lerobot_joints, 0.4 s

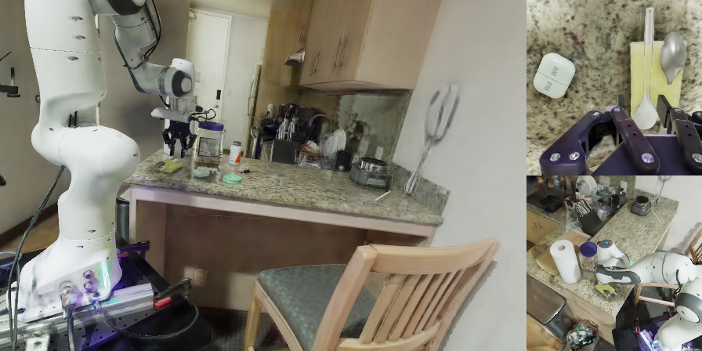R joints 18 -9 16 -136 4 129 -1, 400 274 61, 1 1 -100, -51 86 0, 40. Camera -200 -662 349, 74 60 -29, 66 -74 16
{"j1.pos": 17.6, "j2.pos": -8.7, "j3.pos": 16.3, "j4.pos": -135.6, "j5.pos": 3.7, "j6.pos": 128.6, "j7.pos": -0.7, "grip.pos": 46}

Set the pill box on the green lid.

{"j1.pos": 10.7, "j2.pos": -10.4, "j3.pos": 11.4, "j4.pos": -136.8, "j5.pos": 3.2, "j6.pos": 126.9, "j7.pos": 8.0, "grip.pos": 84}
